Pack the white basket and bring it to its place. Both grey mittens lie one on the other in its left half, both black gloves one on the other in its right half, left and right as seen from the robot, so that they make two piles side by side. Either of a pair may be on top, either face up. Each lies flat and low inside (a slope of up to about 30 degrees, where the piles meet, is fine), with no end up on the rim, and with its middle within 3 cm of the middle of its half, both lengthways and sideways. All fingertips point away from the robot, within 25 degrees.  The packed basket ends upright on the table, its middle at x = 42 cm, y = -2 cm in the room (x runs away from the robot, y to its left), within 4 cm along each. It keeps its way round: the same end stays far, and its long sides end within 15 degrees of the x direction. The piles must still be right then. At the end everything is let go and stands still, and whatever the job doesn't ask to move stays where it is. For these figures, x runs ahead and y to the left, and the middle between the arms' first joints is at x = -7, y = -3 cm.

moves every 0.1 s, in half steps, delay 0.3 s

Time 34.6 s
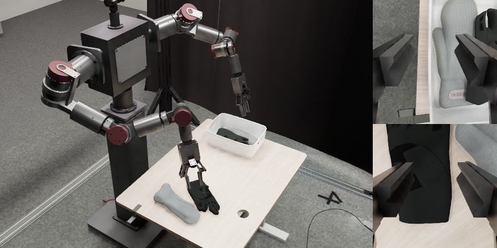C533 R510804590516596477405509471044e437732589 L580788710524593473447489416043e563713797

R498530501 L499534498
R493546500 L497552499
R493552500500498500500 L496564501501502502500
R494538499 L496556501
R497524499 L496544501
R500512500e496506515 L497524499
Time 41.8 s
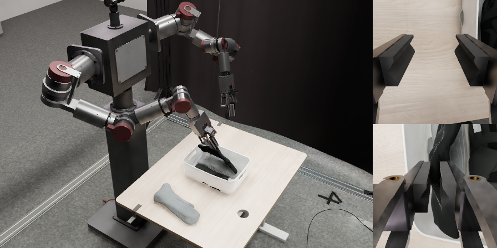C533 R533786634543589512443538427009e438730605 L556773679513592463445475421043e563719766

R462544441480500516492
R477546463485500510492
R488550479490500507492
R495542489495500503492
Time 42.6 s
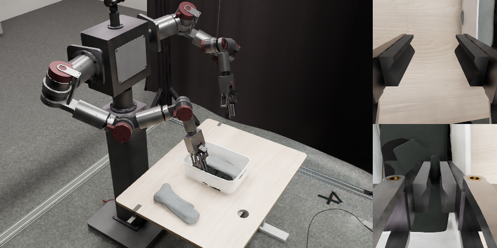C533 R521804614527596491438510422009e438731603 L556773679513592463445475420043e563719766

hold
hold
R507496510500500500536
R512490518500500500536
R515474521500500500528
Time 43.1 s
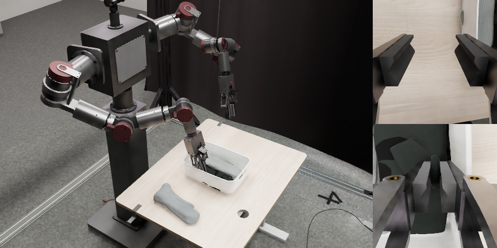C533 R521806614527596491438509422009e438731604 L556773679513592463444475421043e563719766

R514462520500500500510
R510430510
R504404502
R472424466499502498500
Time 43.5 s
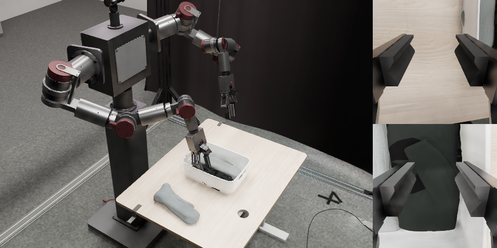C533 R523803618526596491439509422042e440728605 L556773679513592463444475421043e563719766

R441454431497504499500
R422500411496506505500
R416530405496506505500
R413536405496506505500
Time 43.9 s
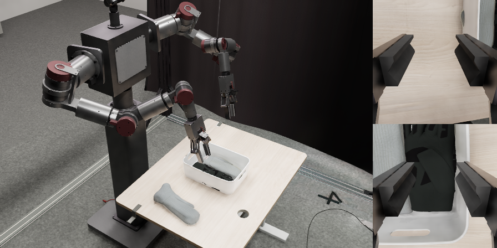C533 R519787615527596490438509422042e441726602 L556773679513592463444475421043e563719766

R413538405496506505500
R414536406498506504500e428550448
R413536405498506504500
R422534415495506503500
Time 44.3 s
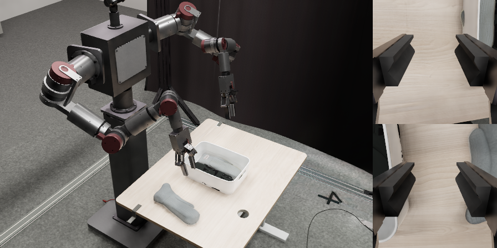C533 R502791596524596486435505424042e430738590 L556773679513592463444475421043e563719766

R432530425495504503500
R451520449
R466514465499504503500
R484506484
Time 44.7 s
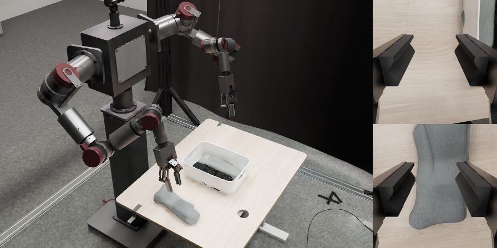C533 R486797578522596483433502426042e417746580 L556773679513592463444475421043e563719766

R494502495
hold
hold
hold
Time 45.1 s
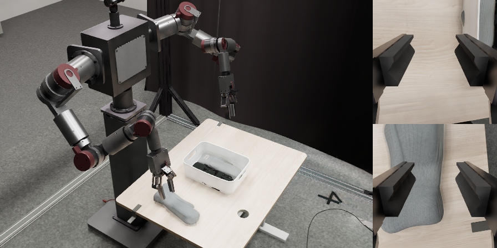C533 R480799572520596482432501427042e411748576 L556773679513592463444475421043e563719766

hold
R499516498
R497532499
R494542499
R492550498
R493538500
R496524501
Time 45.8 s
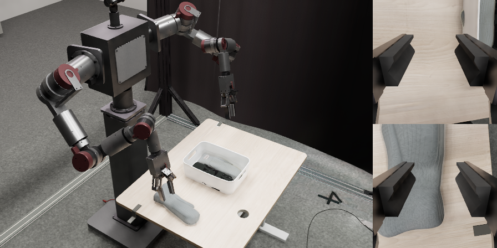C533 R480803572521596482432501427042e409749576 L556773679513592463444475421043e563719766

R500512500
hold
hold
hold
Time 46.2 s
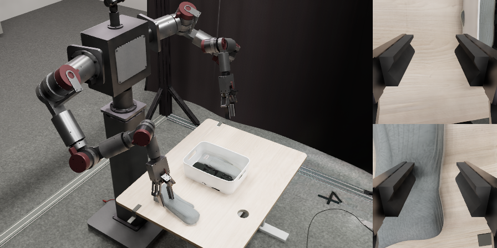C533 R480810572520596482432501427042e405751577 L556773679513592463444475421043e563719766

hold
R500500500500502500460
R500500500500502500460
R500500500500500500470
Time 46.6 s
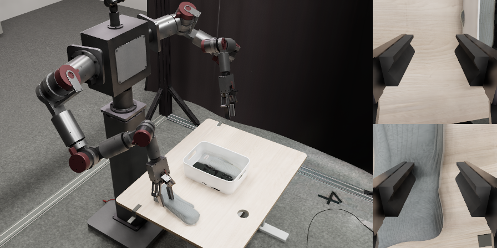C533 R480810571520596482432501427042e405751577 L556773679513592463444475421043e563719766

R500500500500500500488
R500500500500500500492
R500500500500500500492
R500500500500502500492
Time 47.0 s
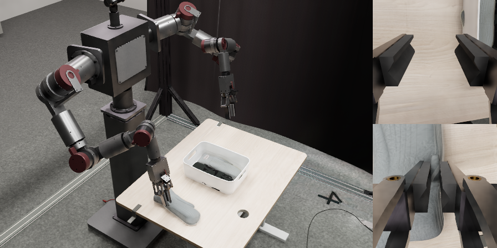C533 R480810571520596482431501427009e405751577 L556773679513592463444475421043e563719766

hold
hold
hold
hold
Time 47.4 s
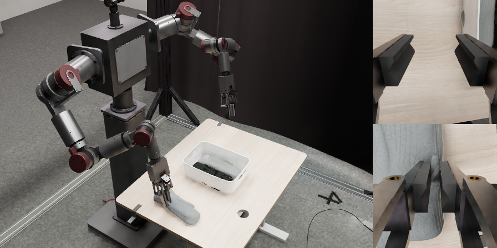C533 R479810571520596482431501428009e405751577 L556773679513592463444475421043e563719766

R503486505501500497492
R510472510
R518448519501498494492
R528424530500498490492
R533404538501498487492
R538390542503496486492
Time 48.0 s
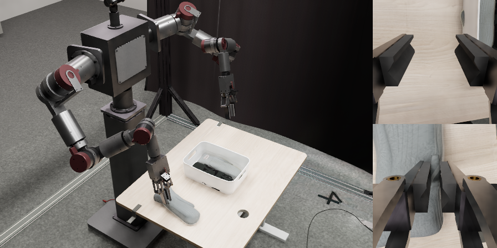C533 R480807572521596482431501427009e407750578 L556773679513592463444475421043e563719766

R544388547504496485492
R548390552504496485492
R557406565507494485492
R568418577511494485492
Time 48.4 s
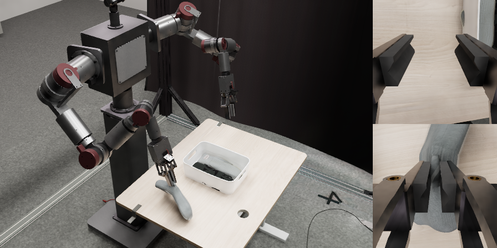C533 R487787580529594484433508426009e417746580 L556773679513592463444475421043e563719766

R576442589515492487492
R578462597518490488492
R579480601520490491492
R578492604522490493492
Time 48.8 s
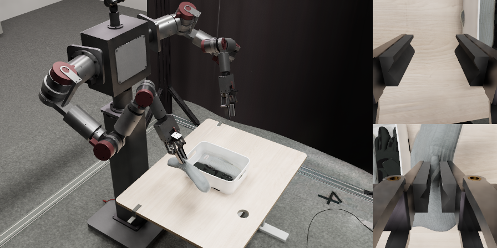C533 R499768595540591492437520425009e429738586 L556773679513592463444475421043e563719766

R578496604523492491492
R577496602524492493492
R567498590520492494492
R559496579515492494492
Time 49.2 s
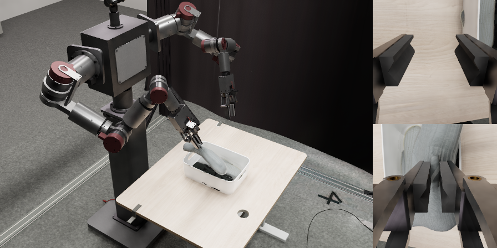C533 R516765615546588508444536425009e435733595 L556773679513592463444475421043e563719766

R541498557512494497492
R528496537508496497492
R512498518
R502498506
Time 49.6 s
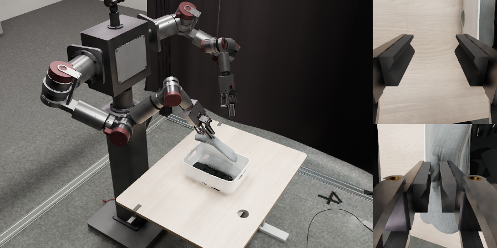C533 R530765633549584522450548428009e438730602 L556773679513592463444475421043e563719766

hold
hold
hold
hold
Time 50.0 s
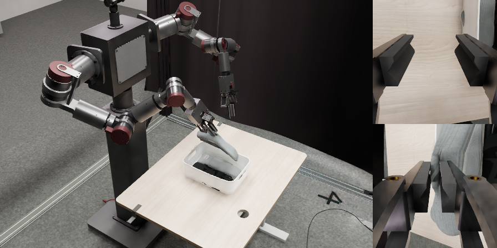C533 R532765636549583525451550429009e439729603 L556773679513592463444475421043e563719766

hold
hold
hold
R502512499498500501492
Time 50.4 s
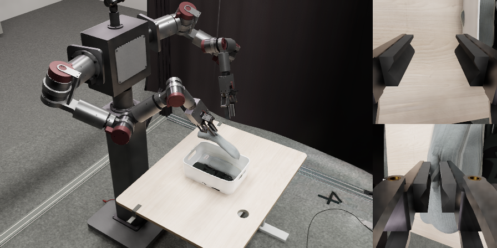C533 R532765636549583525451550429009e439729603 L556773679513592463444475421043e563719766

R503526501497500502492
R503550501493500505492
R502570503490502507492
R496580498488502508492
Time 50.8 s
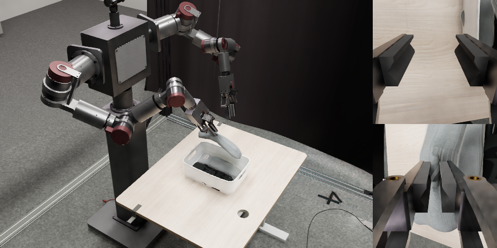C533 R533766636549583525451550429009e439729603 L556773679513592463444475421043e563719766

R492582491488500508492
R486572480490500507492
R482562474492500506492
R488558482493500505492e490514485
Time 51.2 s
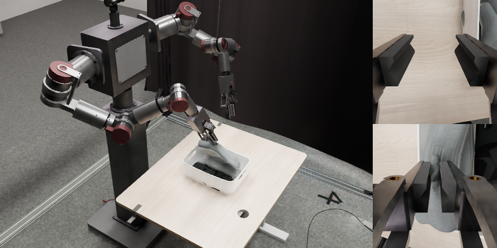C533 R533780636545587518448542426009e437731605 L556773679513592463444475421043e563719766

R494556492e493510490
R499544496
R500534500499500503492
R500518500
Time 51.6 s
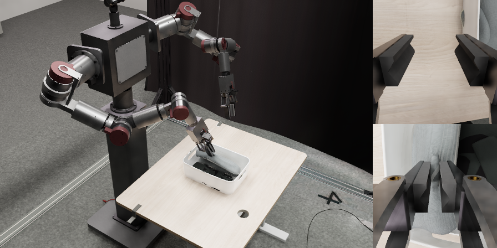C533 R530793633542590514447536423009e435734605 L556773679513592463444475421043e563719766

R501504502
hold
hold
hold
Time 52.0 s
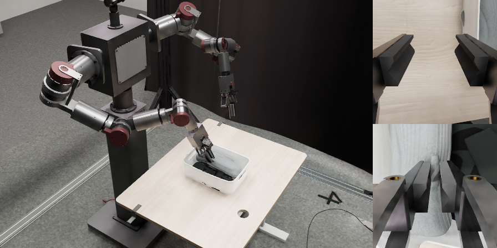C533 R530800632540591513446535423009e434735604 L556773679513592463444475421043e563719766

hold
R506496508499500498536
R511490516500500500536
R513474523500500500528
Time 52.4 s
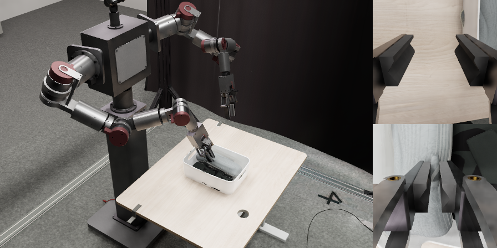C533 R530800632541590513446535423009e435734605 L556773679513592463444475421043e563719766

R515460521500500500510
R498434501
R485412481497500499500
R458434442494502499500
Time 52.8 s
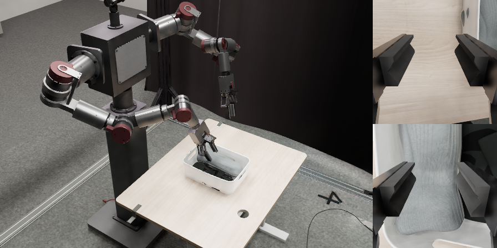C533 R532796636541590513447535423042e437732606 L556773679513592463444475421043e563719766

R434462412494502499500
R422482396494502502500
R420488395494502502500
R420488395494502502500
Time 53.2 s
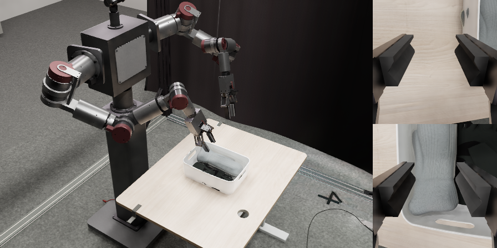C533 R526781629542590511447534422042e437731602 L556773679513592463444475421043e563719766

R419488396494502502500
R419488396494504502500
R420488395494504502500
R429488408494502502500
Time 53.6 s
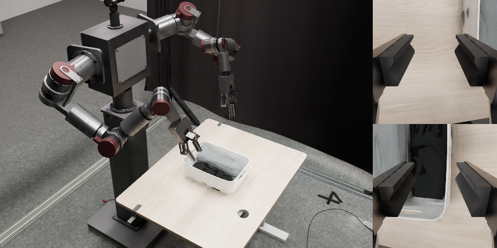C533 R510777608541591507447530421042e429739589 L556773679513592463444475421043e563719766

R437490419494502502500
R455494441e470498450
R472496459e479496459
R485498479
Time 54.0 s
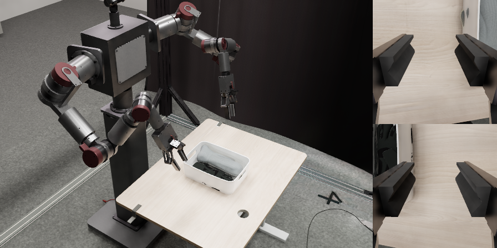C533 R494774588540592502445526420042e421742577 L556773679513592463444475421043e563719766

R495500493
hold
hold
hold
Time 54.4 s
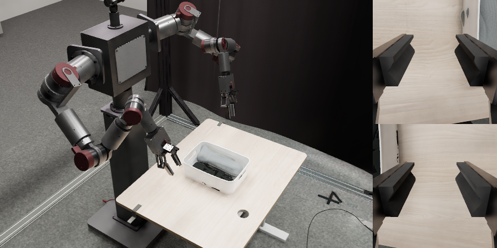C533 R489773582540592501445525420042e417742570 L556773679513592463444475421043e563719766

hold
hold
hold
hold
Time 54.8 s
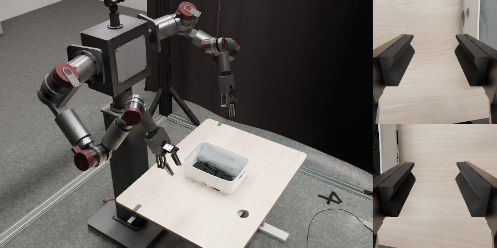C533 R489773582540592501445525420042e417742570 L556773679513592463444475421043e563719766

hold
hold
hold
hold
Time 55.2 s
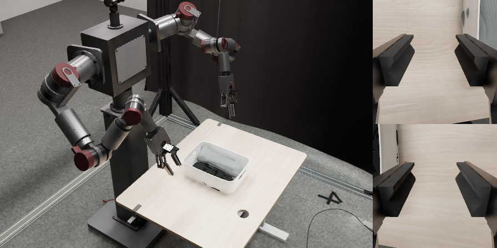C533 R489773582540592501445525420042e416742570 L556773679513592463444475421043e563719766

hold
hold
hold
hold
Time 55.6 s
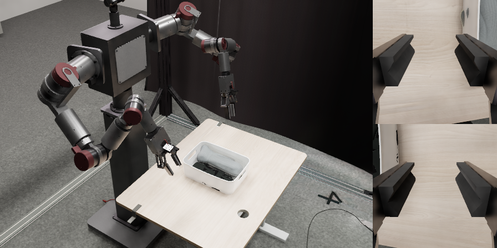C533 R489773582540592501445525420042e416742570 L556773679513592463444475421043e563719766

done
